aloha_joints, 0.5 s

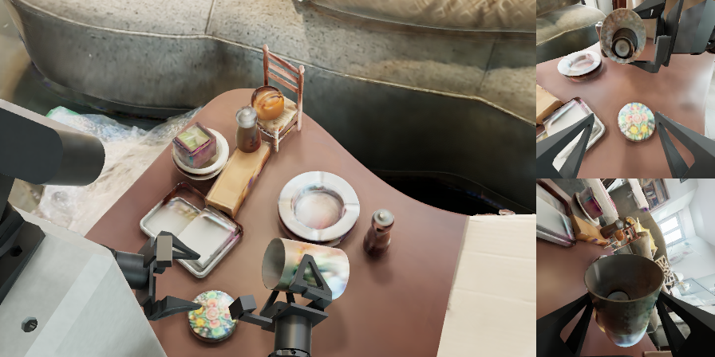R joints 30 -20 17 113 55 1 -7, 415 -110 130, 93 36 -10, 25 -39 89, 87. L joints 26 62 -83 -119 40 5 -6, 340 46 105, 41 -76 -50, -88 -47 0, 89. Camera 21 -259 1095, 48 24 -85, 42 -91 -2
[0.452, 1.077, -1.441, -2.077, 0.693, 0.085, -0.110, 0.99, 0.528, -0.356, 0.298, 1.964, 0.953, 0.020, -0.124, 0.96]

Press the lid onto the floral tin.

[0.399, 1.124, -1.487, -2.118, 0.663, 0.161, -0.192, 1.00, 0.532, -0.339, 0.262, 1.968, 0.678, 0.097, 0.007, 0.51]
